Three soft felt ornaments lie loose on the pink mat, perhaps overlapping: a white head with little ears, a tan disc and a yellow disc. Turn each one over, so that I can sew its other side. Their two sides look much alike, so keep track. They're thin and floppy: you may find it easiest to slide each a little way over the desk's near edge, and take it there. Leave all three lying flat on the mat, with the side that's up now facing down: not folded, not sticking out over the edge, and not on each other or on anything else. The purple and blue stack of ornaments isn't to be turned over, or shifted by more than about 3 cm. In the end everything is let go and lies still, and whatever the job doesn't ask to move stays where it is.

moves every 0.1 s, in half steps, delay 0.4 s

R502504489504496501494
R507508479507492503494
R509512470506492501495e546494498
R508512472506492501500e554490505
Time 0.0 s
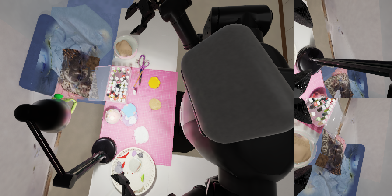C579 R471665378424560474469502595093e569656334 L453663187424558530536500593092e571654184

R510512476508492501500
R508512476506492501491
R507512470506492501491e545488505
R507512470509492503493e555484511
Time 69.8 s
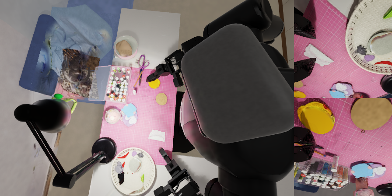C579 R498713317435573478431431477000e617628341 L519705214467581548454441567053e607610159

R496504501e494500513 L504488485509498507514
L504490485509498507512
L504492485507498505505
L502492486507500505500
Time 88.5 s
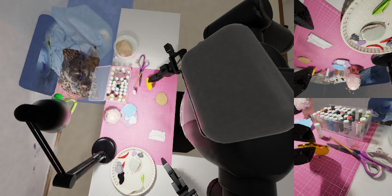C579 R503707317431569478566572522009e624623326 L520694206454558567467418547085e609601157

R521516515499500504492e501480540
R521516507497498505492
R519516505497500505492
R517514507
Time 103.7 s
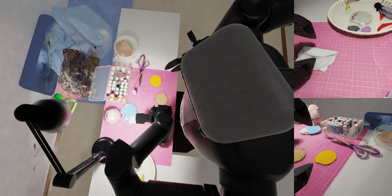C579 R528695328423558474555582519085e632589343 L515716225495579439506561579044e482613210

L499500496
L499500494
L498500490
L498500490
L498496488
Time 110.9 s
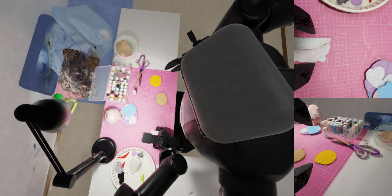C579 R528695328423558474555582519085e632589343 L511722233475597506522500598066e486610178

L513500516500536500500
L515500516500538500500
L517500515500538502500e492488513
L518500513500538502500e497492505
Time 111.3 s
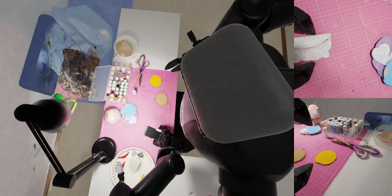C579 R528695328423558474555582519085e632589343 L515722236477597512546500589064e484607181

L518500511500536500500
L509500507500520500500
L509500505500518500500e500496498
L513500504500522500500e501498494
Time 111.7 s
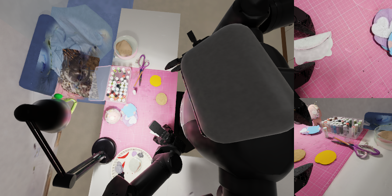C579 R528695328423558474555582519085e632589343 L519722240482597518571500571063e481604186

L511500506500522500500
L505500503500512500500
L505500503500512500500
L508500501500516500500e503500491
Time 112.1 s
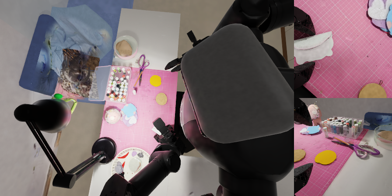C579 R528695328423558474555582519085e632589343 L522722241485597521582500558063e480602188

L511500502500518500500e502502489
L511500502502516500500
L507500503502510500500
hold
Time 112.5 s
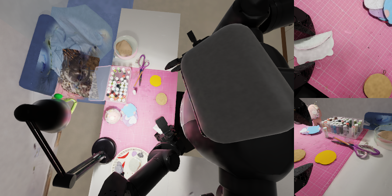C579 R528695328423558474555582519085e632589343 L523722242487597522587500550063e480602189

hold
hold
hold
L510500496498518500500
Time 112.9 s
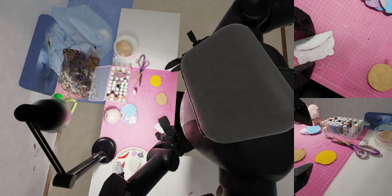C579 R528695328423558474555582519085e632589343 L525722242489597524591500542063e480601188

L517500493500534500500
L521500492500540500500e497490505
L520500489498540500500e499494496
L521500491500540498500
L500500500500500500500
L500500500500500500500
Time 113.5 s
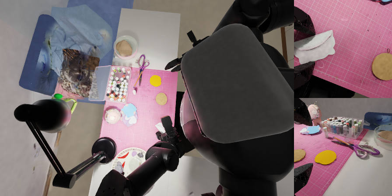C579 R528695328423558474555582519085e632589343 L527722242493597525596500527063e479599191

L512500502504510497500
L504500499500508500500
hold
hold
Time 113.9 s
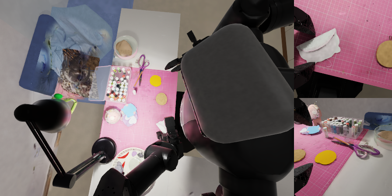C579 R528695328423558474555582519085e632589343 L528721241496597526599500515063e478598192

hold
hold
L498496502504502497500
L498492502506504497500
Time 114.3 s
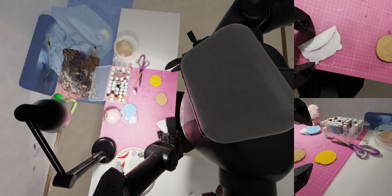C579 R528695328423558474555582519085e632589343 L529722241498596526599499511063e478598193

L494488499506502497500e505492459
L496488501508504497500e509492454
L495490505508502497500
L495494505508502497500
L493496505508504497500
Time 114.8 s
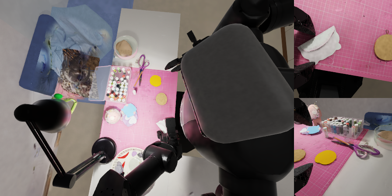C579 R528695328423558474555582519085e632589343 L529721241500596529600497509063e478596191

L488498504506504497500
L487498506506504497500
L487498506508502497500e507496470
L487500506508502497500e511500466
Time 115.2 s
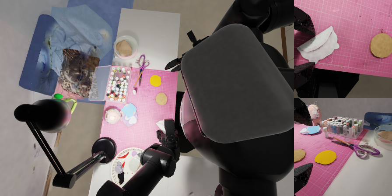C579 R528695328423558474555582519085e632589343 L529719242504594534600494505063e479595185

L489500506506502497500
L489498508506504497500
L487498508508504497500
L487500506508504499500e508500476
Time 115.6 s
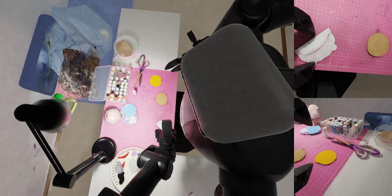C579 R528695328423558474555582519085e632589343 L527718244508592538600491502063e480593182

L488500504506504497500e510502474
L491498508508502497500
L487498510508502499500
L491500506506502497500
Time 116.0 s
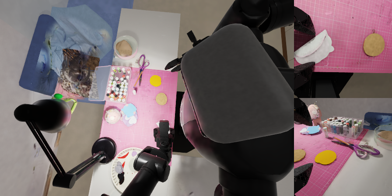C579 R528695328423558474555582519085e632589343 L525718245512590543599488497063e481592178

L490504504506502497500
L490508504504502497500
L492510501504502497500
L496506503e508510487
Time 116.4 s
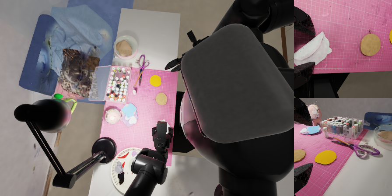C579 R528695328423558474555582519085e632589343 L524718247515588546599486495063e482592175

L498508500e508512487
L500508502
L500508502
L500500500
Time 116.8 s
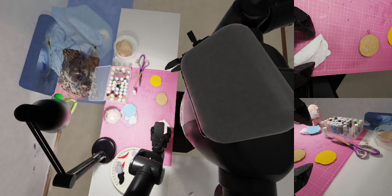C579 R528695328423558474555582519085e632589343 L522719247518586548598484492063e483593174

L500500500
hold
hold
L502500502
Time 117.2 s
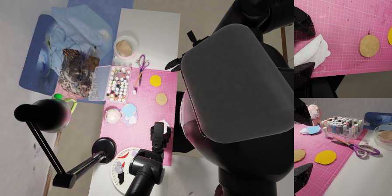C579 R528695328423558474555582519085e632589343 L522720248518585549598484492063e484595173

L504498501
L511498508
L516500514
L523498516
L527498516
L531498515
L531498515
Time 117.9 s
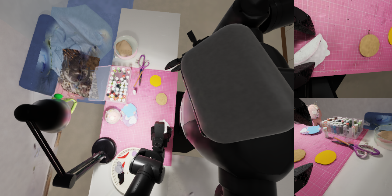C579 R528695328423558474555582519085e632589343 L523720249517586548599484493063e483595174

L520500509e504514497
L519498507e505514495
L517498507
L521498507
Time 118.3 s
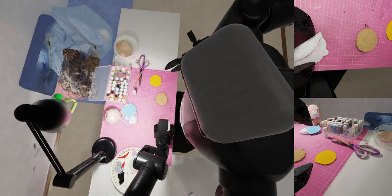C579 R528695328423558474555582519085e632589343 L528720252517586548599485493063e483598176

L513500504
L511500502
L511498502
L514498502
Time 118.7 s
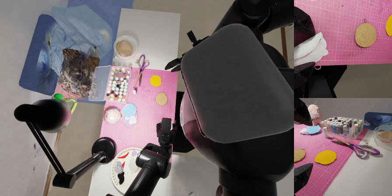C579 R528695328423558474555582519085e632589343 L531720253517586548598484492063e483600176

L514500502
L514500502
L511498502
L506498501
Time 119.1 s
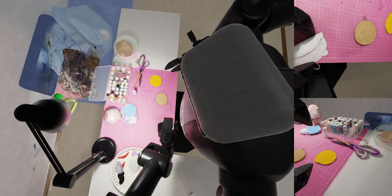C579 R528695328423558474555582519085e632589343 L534720253517586548598484493063e483601177

hold
hold
hold
R502502488500498502500 L500494502
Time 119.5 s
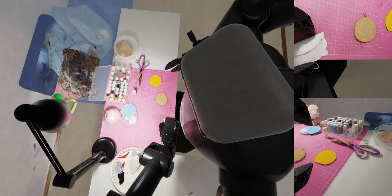C579 R528695328423558474555582519085e632589343 L535720253517586548598484492063e484602177

R506506477500496502500 L500490502
R506508473498496502500 L496488501
R506506473498496502500 L496488501
R503504481 L496492501
R503504481498498500491 L495488497
R504506477498496502491 L493480493
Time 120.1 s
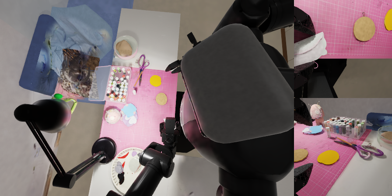C579 R529695325423557472554582520085e632590343 L536719253518586548598484492063e483601177

R506506473498496502493 L492478489
R505508471498496502500 L492478489
R505506471498496502500 L492478489
R506506473498496502500 L494478489
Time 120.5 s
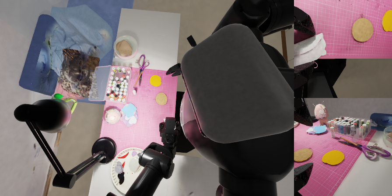C579 R530696320423556469552583521081e633591342 L535716253518586549598484492063e483599176

R506506473498496502500 L494478489e510480474
R504506477 L494482491e510484474
R504506477500496500494 L490484489500496502506
R504506473500494502494e497506507 L487486484498494502506
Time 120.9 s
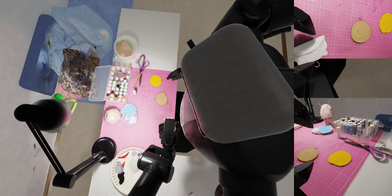C579 R531697314424555466550584522076e633592341 L534712251518586549598484492063e484595173

R505506471498494502495 L489486480496494503505
R507506468 L489486482496494503500
R507508470498496502500 L491488479496494503500
R505506471498496502500 L489488480496494503500
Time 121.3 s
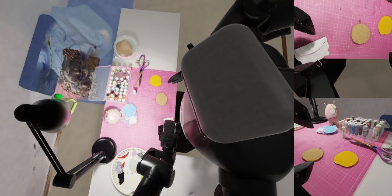C579 R533699309424554463549584524073e633594340 L532708248516586548599485494066e485591168

R504508473498494500500 L489488480496494503500
R502506475 L489488484496494503500
R504506475500496502494 L491490481496494503506e519492470
R506506473498496502494 L491490479496494503506e524494464
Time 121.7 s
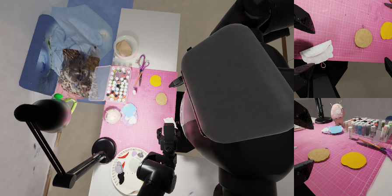C579 R534700303425553460547585524071e633595340 L530706245513587547599486498068e487588165

R506506473498496502495 L489488482498494502500
R505506471498494502500 L487486484498494502500
R505506471 L489488480496494503500
R505506471498496502500 L489488480496494503500
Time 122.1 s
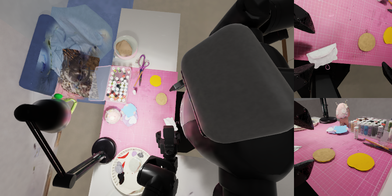C579 R535701298426552457545585525068e632597339 L528704241510589545599488502071e489585161

R505506471498496502500e497512505 L489488480496494503500e531494465
R504506475498496502500e495512507 L491490481498494502500e534500462
R506506473498494500494 L490488487501494504505
R506506473498494502494 L489490482496494503505
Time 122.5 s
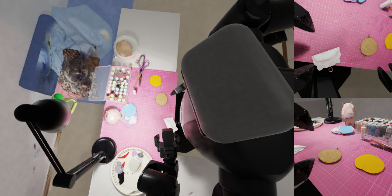C579 R537702292427551454543586526065e632599338 L526701237507590543599490506074e493582156

R505508471 L489490480496494503500
R505508471500496502500 L487488480496494503500e543500463
R505506469498494502500 L491488479496494503500e550504457
R503506471 L486486486501494504500
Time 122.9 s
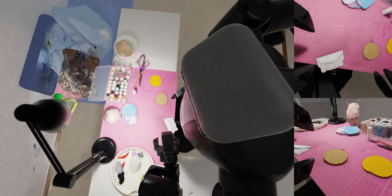C579 R538703287428549451541587527062e632601338 L524699233503591542599492510076e499581150

R505506471498496500500 L487486484499494504500
R504504475498496500500e494512503 L489490484496494503500
R504506475498496502494e495514505 L491490485498496502506e549510468
R506508473500494502494 L489490482498494502506e565518461
